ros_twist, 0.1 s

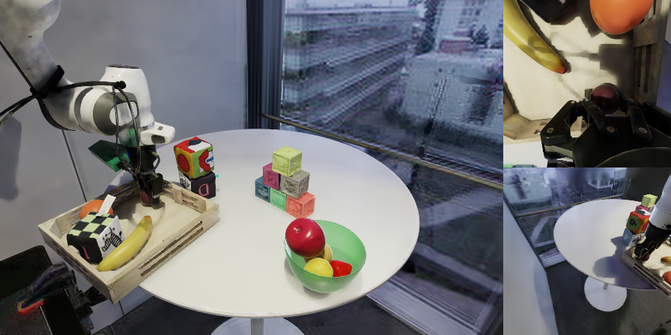R 451 192 24, -1 0 -100, -4 100 0, 53. Camera 190 -490 483, 60 64 -48, 72 -69 0

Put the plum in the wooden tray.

twist: {linear: {x: 0.000, y: 0.000, z: 0.000}, angular: {x: 0.00, y: 0.00, z: 0.00}}
gripper: {position: 0.013}
